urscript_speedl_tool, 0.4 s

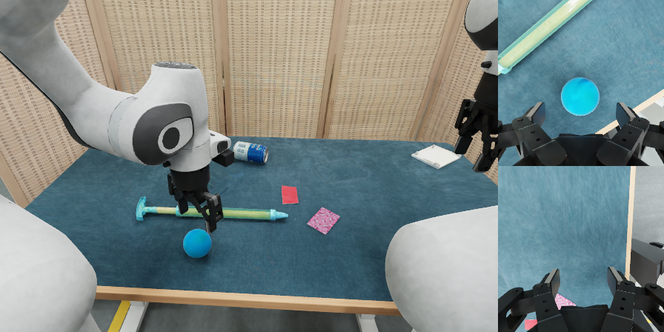R 427 278 459, 0 100 0, -6 0 -100, 56. L -115 437 451, 0 100 0, 76 0 -65, 85. Camera 542, 0 55 84, 100 0 0

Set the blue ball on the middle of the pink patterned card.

speedl(in_tool([0.000, 0.000, 0.000, 0.00, 0.00, 0.00]), a=5) # right
rq_move(86) # right
speedl(in_tool([-0.001, 0.000, 0.001, 0.00, 0.00, 0.00]), a=5) # left
rq_move(0) # left
